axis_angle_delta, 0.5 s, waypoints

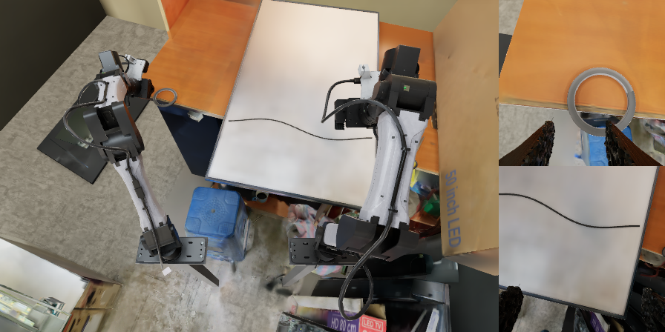R 268 -272 319, 47 1 -88, 2 -100 0, 94. L 577 383 89, 63 -16 -76, -22 -97 2, 42. Camera -162 -16 899, 45 1 -89, 1 -100 -1

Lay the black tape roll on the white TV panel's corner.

left position: 3.1 0.7 -3.4; rotation: -0.10 -0.86 -0.50 2.1; gripper: 4.2
